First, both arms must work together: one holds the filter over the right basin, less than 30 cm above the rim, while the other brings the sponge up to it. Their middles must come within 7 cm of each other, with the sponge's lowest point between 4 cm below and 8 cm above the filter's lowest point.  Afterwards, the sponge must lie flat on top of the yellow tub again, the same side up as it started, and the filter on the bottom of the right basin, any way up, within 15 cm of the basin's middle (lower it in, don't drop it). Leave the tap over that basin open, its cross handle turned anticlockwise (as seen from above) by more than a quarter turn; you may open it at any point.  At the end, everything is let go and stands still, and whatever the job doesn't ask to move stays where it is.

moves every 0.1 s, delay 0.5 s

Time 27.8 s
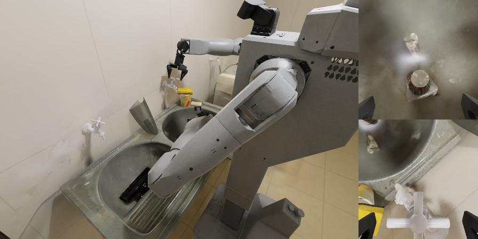C536 R491620538477595479409471471089e612576552 L527676482489571569599500516090e491637345

hold
R501496501
R502491502
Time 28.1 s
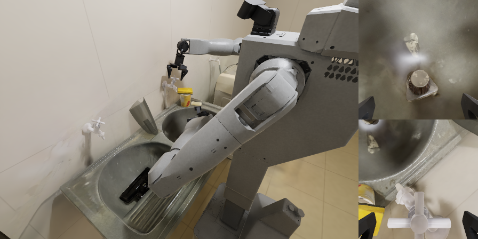C536 R491620538477595479408472471089e612576552 L527676482489571569599500516090e491637345

R506480503
R510471503
R515467502
R519468502
R517479500
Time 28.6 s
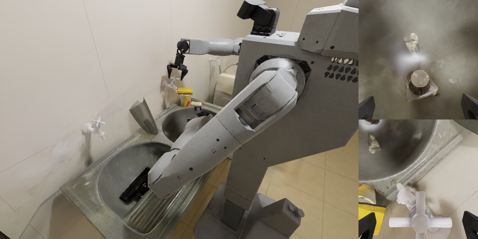C536 R492619538478595479408473471089e612576552 L527676482489571569599500516090e491637345

R513487500
R507494499
